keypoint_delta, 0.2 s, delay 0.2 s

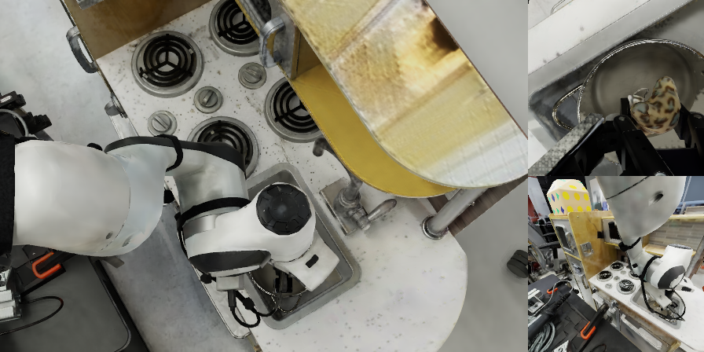R 30 1195 209, 1 100 -2, -3 2 100, 36. Camera 1194, 0 96 29, 100 0 0

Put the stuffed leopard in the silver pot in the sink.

R506521497497501541498499468
